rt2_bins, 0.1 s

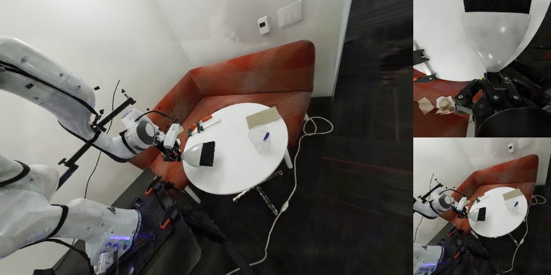R 362 107 80, 1 0 -100, -80 -60 -1, 35. Camera 367 -524 574, 22 73 -64, 63 -61 -48

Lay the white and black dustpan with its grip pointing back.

0 128 128 128 128 128 128 255
